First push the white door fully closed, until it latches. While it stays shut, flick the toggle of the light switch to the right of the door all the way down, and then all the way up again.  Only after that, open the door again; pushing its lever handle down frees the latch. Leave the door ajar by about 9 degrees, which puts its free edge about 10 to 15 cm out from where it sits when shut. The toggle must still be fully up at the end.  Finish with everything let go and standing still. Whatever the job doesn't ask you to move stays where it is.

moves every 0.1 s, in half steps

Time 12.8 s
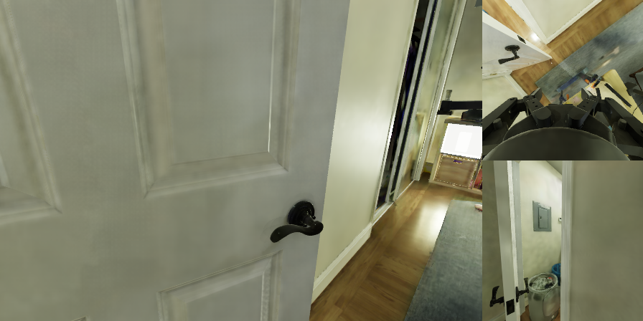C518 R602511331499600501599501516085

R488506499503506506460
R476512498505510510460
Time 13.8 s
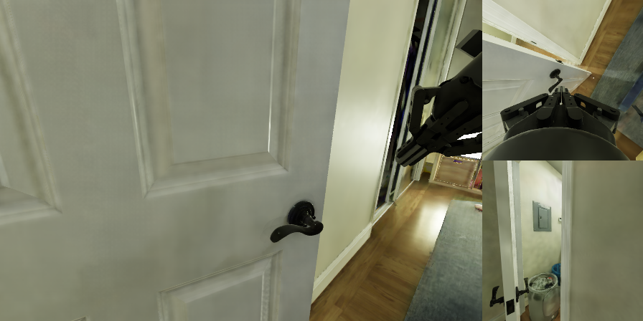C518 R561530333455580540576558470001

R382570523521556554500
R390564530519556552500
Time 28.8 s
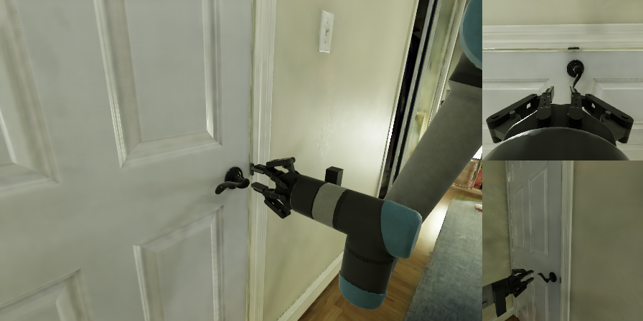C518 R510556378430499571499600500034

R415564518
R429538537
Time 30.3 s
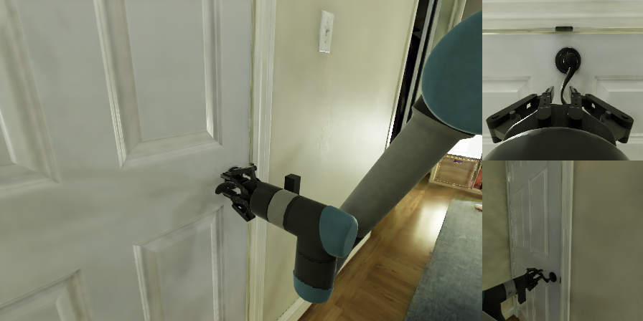C518 R494562387430500571500600499034

hold
hold
R500502500500500500466
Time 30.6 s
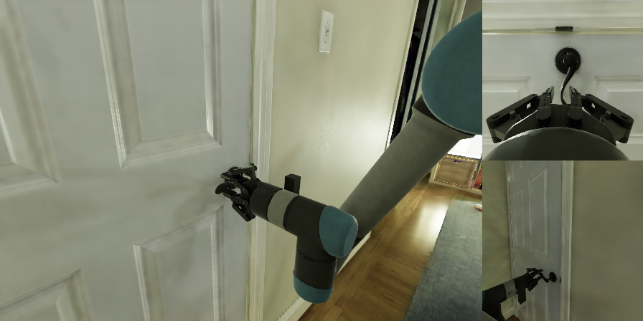C518 R494562387430500571500600499034

R500502498500500500466
R500502498500500500467
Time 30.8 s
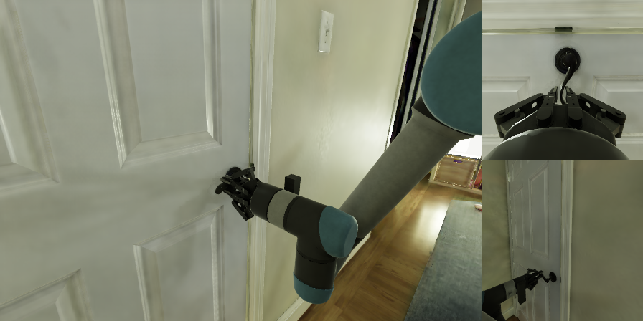C518 R494563387430500571500600499013

R500500500500500500483
R500506498509500491490
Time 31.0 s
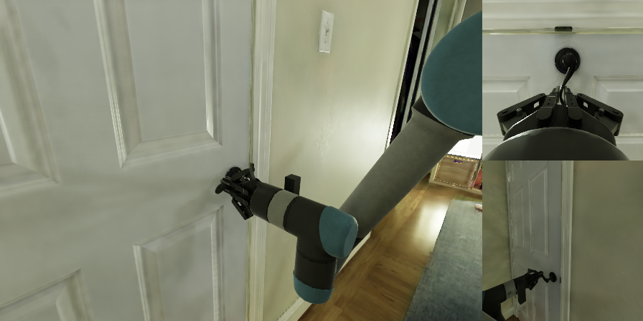C518 R494563387429500571500600500010

R500514496516500482490
R500526496535500467490
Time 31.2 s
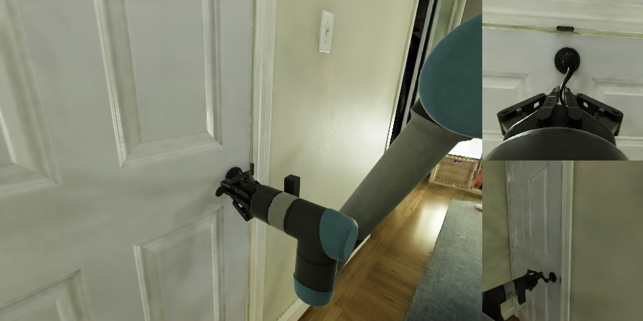C518 R494565387429501571507600506010

R498534498544502456490
R502542504555502447491
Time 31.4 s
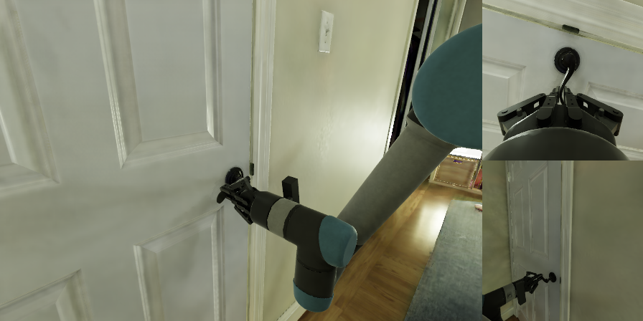C518 R494568387430501571522595521010

R505544508557502444491
R507538509553500449491
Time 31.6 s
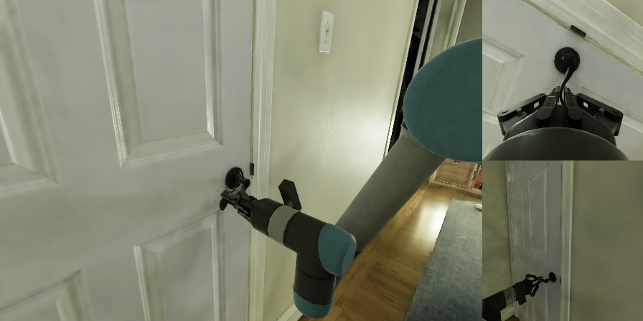C518 R494572387430500571538585537010

R507532511546500456491
R507520505527500471491
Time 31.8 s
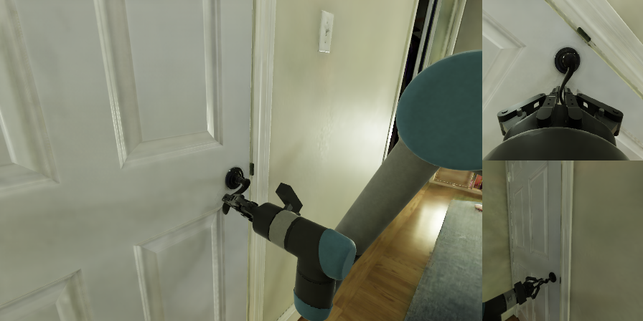C518 R495575388430500571548574547010

R506510499515500485491
R511502487504502496491
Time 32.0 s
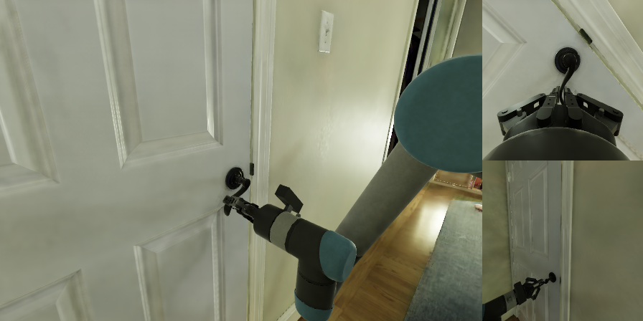C518 R496576388430500572551571549010

R516502480502504498491
R525500468500506500491
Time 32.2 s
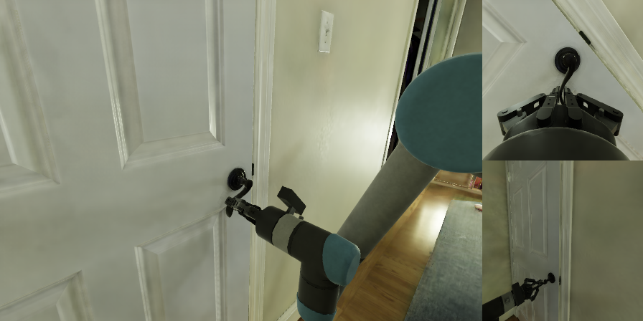C518 R498576386431500573552570549010

R529498463498508502491
R530490451487508513491
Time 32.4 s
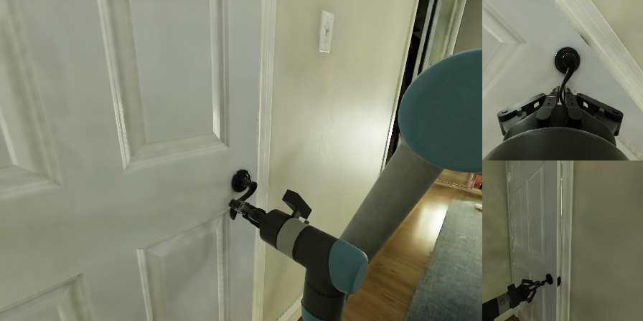C518 R500576383433499574552571547009

R527482447478510522491
R527472443467510537491
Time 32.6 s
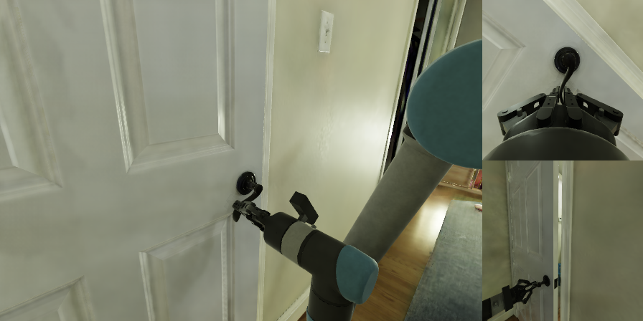C518 R503574379435500576547579540009

R527466443464510544491
R525460445460508550491
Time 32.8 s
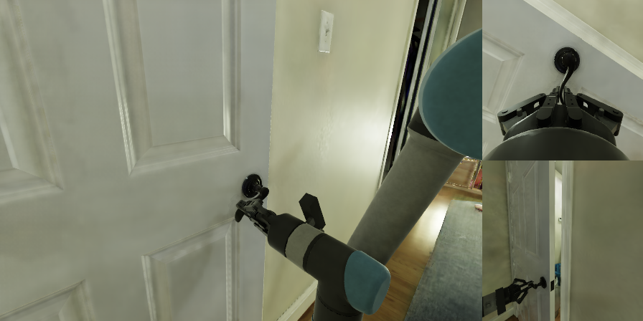C518 R505571374438500578535589529009

R525458449458508550491
R524460460462506550491
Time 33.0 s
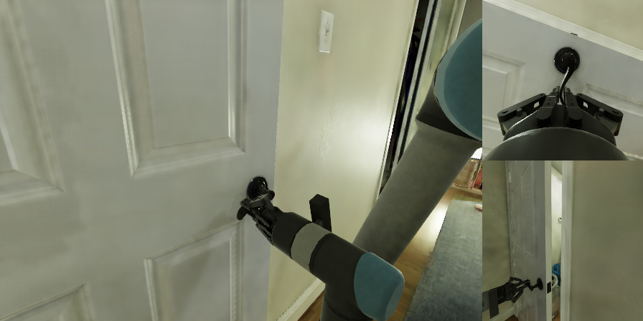C518 R507568370440500580521596516009

R523462466464506548491
R516472478475504534491
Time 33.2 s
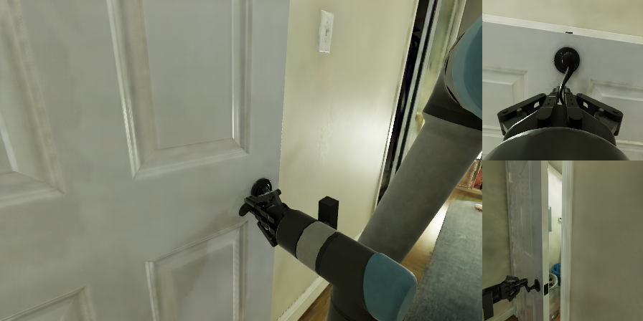C518 R509565367441500581507600506009

R513478487482504524491
R505488493493502511491
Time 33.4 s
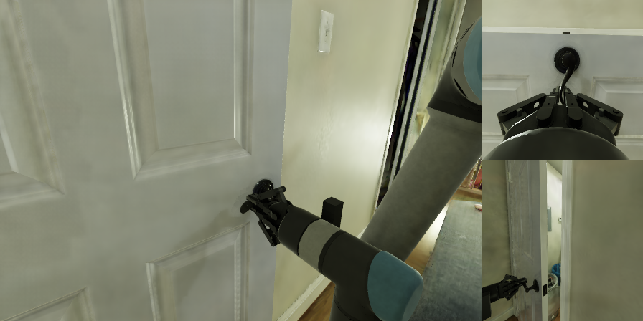C518 R510563366442500581500600501009

R504492496
R502496498
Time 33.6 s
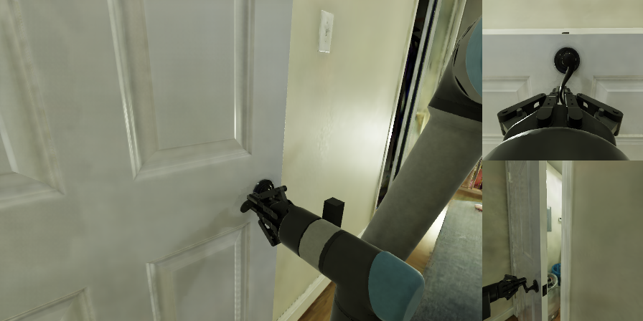C518 R510563366442500581499600500009

R502496498
R502496498
R502496498
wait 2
R500498500500500500540
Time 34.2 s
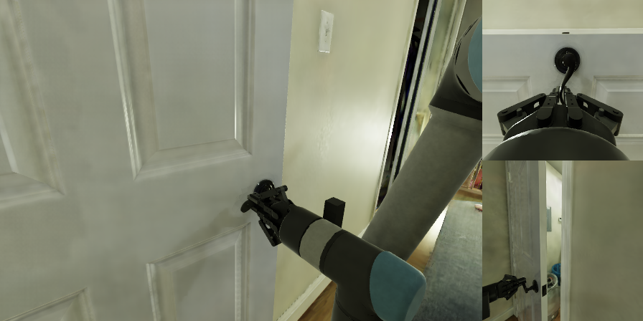C518 R510563366442500581499600500009

R500498500500500500540
R502498498500500500540
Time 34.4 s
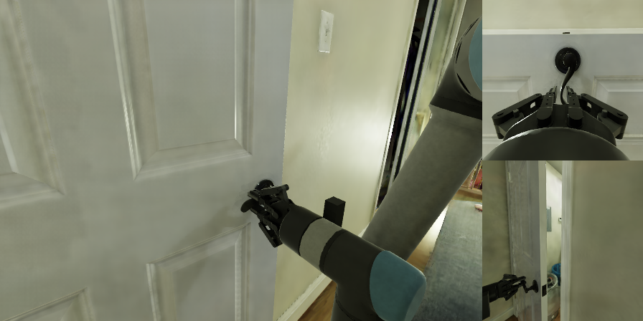C518 R510563366442500582499600500028

R502500498500500500540
R511502485500498500540
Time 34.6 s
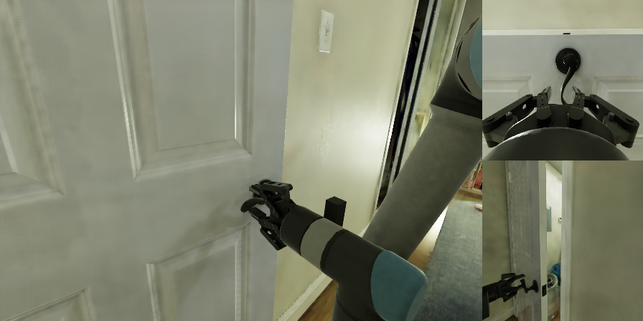C518 R511562366442499582499600500053

R517502472500498500539
R532502451500500498525
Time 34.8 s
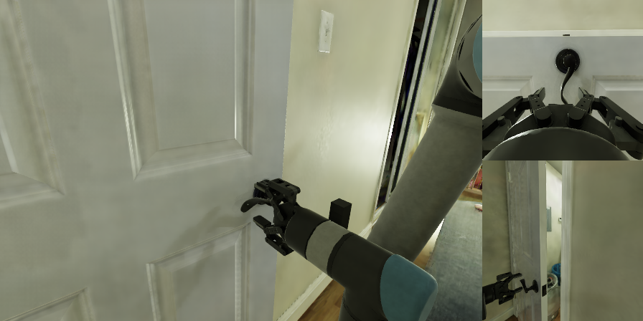C518 R513563363442499581499600500078

R541502440500500498513
R546502433
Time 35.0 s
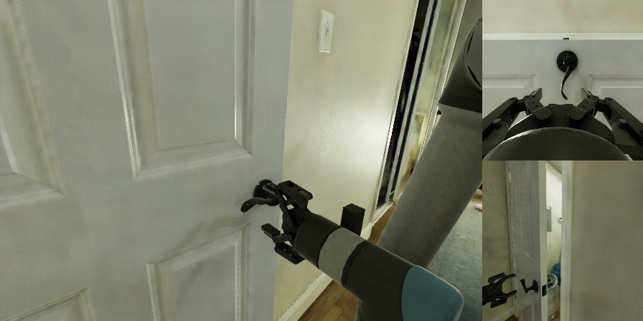C518 R516563357442500582500600500085

R544502436
R532502451
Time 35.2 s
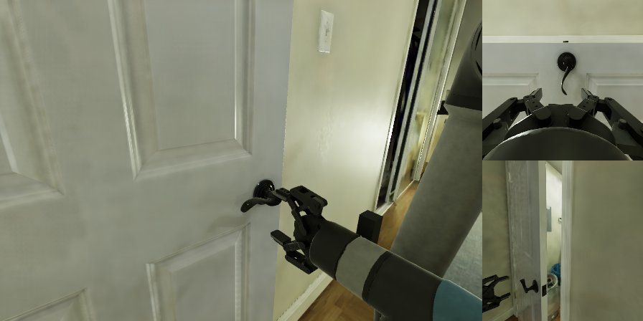C518 R520563353442500581500600500085

R523502464
R510502483
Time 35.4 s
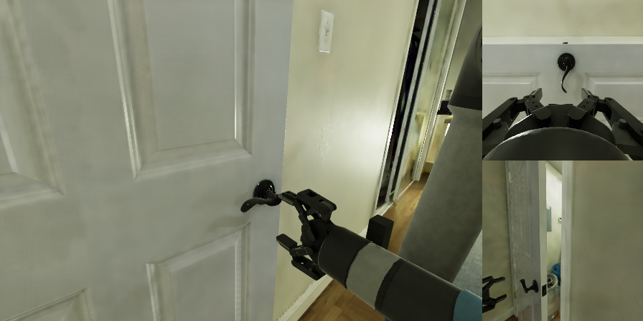C518 R522563350442500581500600500085

R505500491
hold
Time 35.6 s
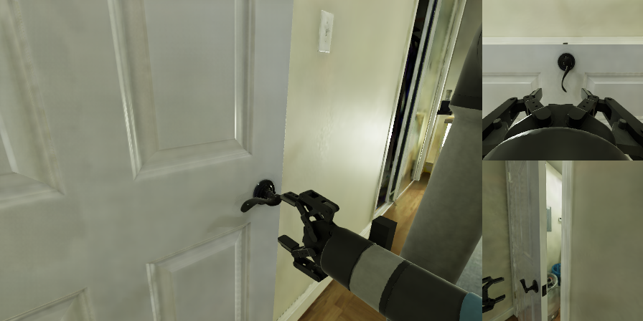C518 R522563349442500581500600500085

hold
hold
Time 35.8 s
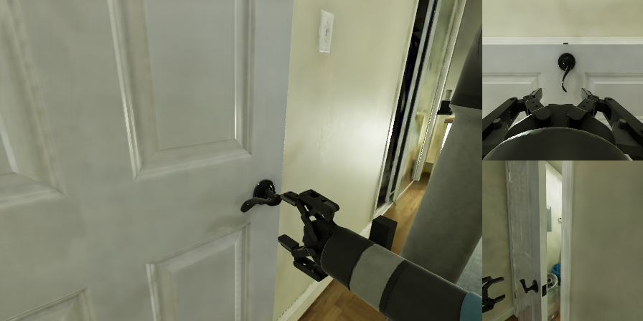C518 R523562349442500581500600500085

hold
hold
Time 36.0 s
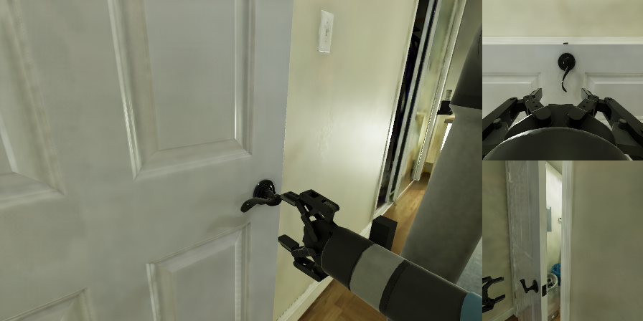C518 R523562349442500581500600500085

hold
hold
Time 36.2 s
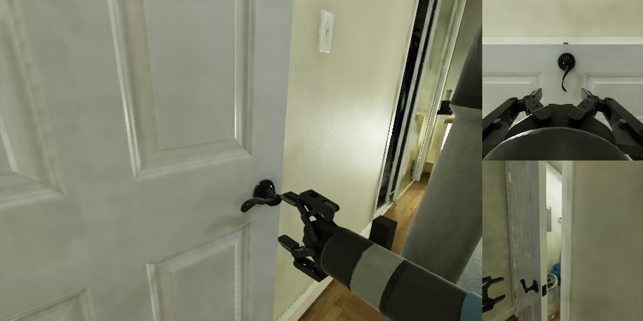C518 R523562349442500581500600500085

hold
hold
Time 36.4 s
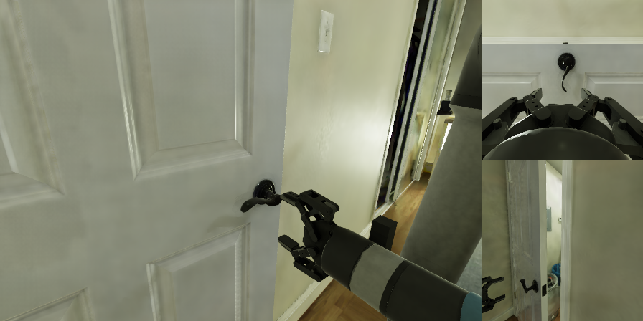C518 R523562349442500581500600500085

hold
hold
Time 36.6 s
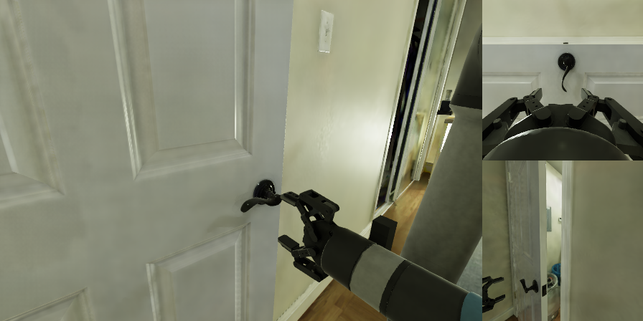C518 R522562349442500581500600500085

hold
hold
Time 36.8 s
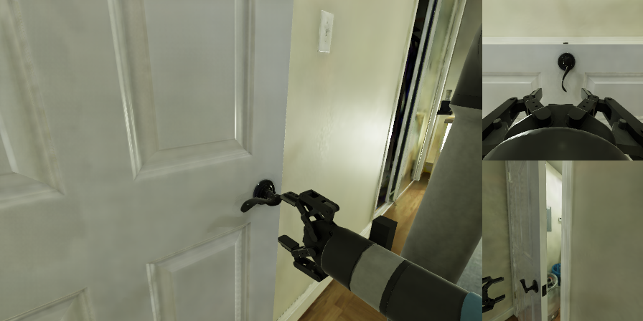C518 R522562349442500581500600500085

done
